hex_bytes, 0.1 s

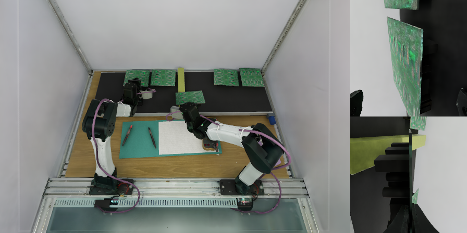R 72 791 538, -4 41 91, -8 -91 41, 2. L -220 863 713, 2 38 93, -1 93 -38, 85. Camera 950, 0 86 51, 100 0 0

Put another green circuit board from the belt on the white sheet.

7A78268928107EE7FDFFF7FF7F9808800800800084
